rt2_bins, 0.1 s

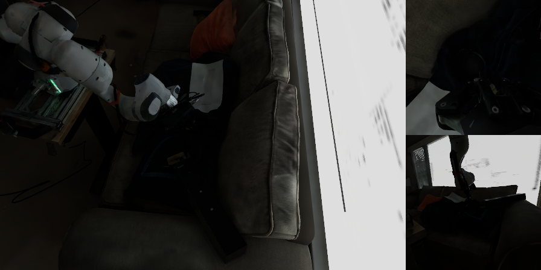R 661 -68 158, 53 8 -84, -60 -66 -45, 22. Camera 905 -796 1269, -14 53 -84, 97 26 0

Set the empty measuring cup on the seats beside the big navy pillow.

0 130 128 125 128 128 129 194
